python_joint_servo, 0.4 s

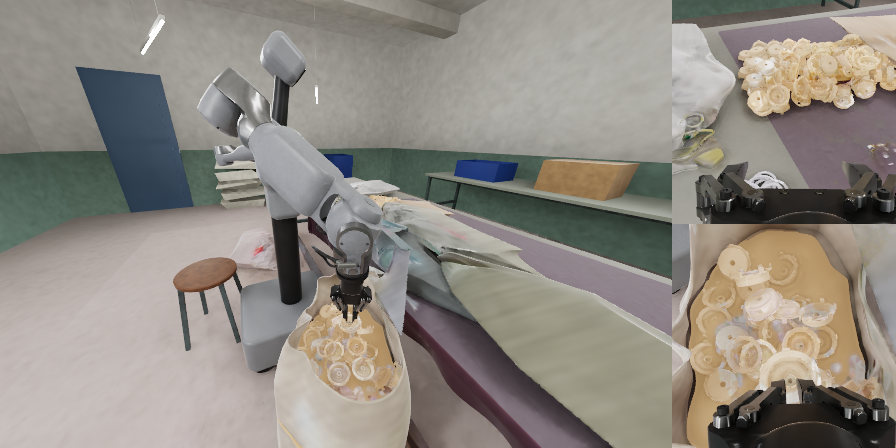R joints 1 -36 -76 81 20 30 -57, 19 -686 49, 9 17 -98, 88 -47 0, 11. L joints 136 -50 -109 -124 -56 33 49, 297 425 228, 72 -36 -59, -42 -91 4, 88. Camera -176 -1035 471, 38 85 -37, 91 -40 1
right.servo_j([0.025, -0.629, -1.323, 1.408, 0.341, 0.518, -0.996])
right.gripper.move(0.011)
left.servo_j([2.380, -0.867, -1.908, -2.159, -0.978, 0.568, 0.856])
left.gripper.move(0.088)

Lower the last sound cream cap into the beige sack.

right.servo_j([0.085, -0.603, -1.386, 1.390, 0.307, 0.506, -0.972])
right.gripper.move(0.005)
